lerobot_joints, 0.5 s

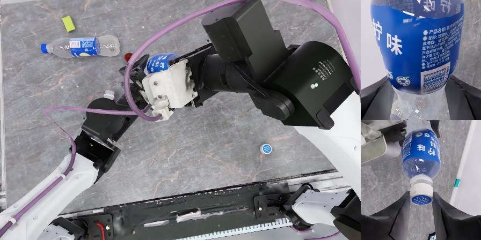R joints 37 99 113 -65 -14 -70, 338 -40 292, 34 56 -76, 83 21 52, 29. L joints -35 90 42 42 9 42, 385 35 187, 72 -69 -11, -58 -50 -64, 62. Camera 157 11 741, 17 -4 -98, -11 -99 2
{"right_j1.pos": 36.8, "right_j2.pos": 99.2, "right_j3.pos": 112.8, "right_j4.pos": -65.4, "right_j5.pos": -13.8, "right_j6.pos": -69.9, "right_grip.pos": 34, "left_j1.pos": -34.7, "left_j2.pos": 90.3, "left_j3.pos": 42.2, "left_j4.pos": 41.9, "left_j5.pos": 9.0, "left_j6.pos": 41.9, "left_grip.pos": 73}

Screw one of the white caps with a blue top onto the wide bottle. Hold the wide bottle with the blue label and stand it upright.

{"right_j1.pos": 33.7, "right_j2.pos": 107.1, "right_j3.pos": 123.4, "right_j4.pos": -70.3, "right_j5.pos": -17.8, "right_j6.pos": -21.4, "right_grip.pos": 0, "left_j1.pos": -34.4, "left_j2.pos": 90.4, "left_j3.pos": 42.1, "left_j4.pos": 42.7, "left_j5.pos": 9.1, "left_j6.pos": 42.4, "left_grip.pos": 26}
